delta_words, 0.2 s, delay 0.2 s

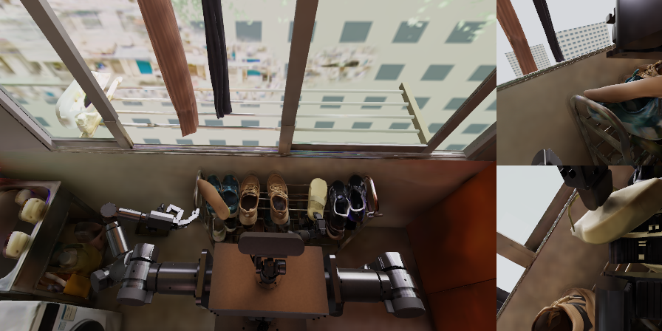R 304 1230 510, 15 -22 96, 2 -98 -22, 17, tips -63 -79 127, -69 -114 135, -34 -106 114, -5 -90 64. L -372 1170 520, 2 38 92, 100 -3 -1, 129, tips -62 47 147, -95 192 126, -74 219 119, -11 105 32. Camera 1354, -1 84 54, 100 2 0

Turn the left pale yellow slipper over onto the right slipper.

R right 1 down 3 tipnear 2 tipright 6 close 2t499500500i500500500m500501499r500500499 L tipaway 0m500500500
